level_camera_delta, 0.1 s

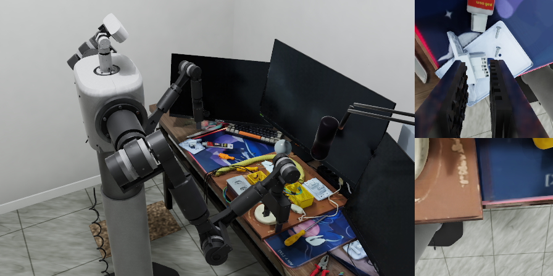R 242 1210 1217, -2 100 -1, 39 0 -92, 80. L -42 1178 1828, 4 100 0, 9 0 -100, 13. Camera 1307, 0 56 83, 100 0 0

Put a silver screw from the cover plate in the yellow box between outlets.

R500500500 L498538483499506504499
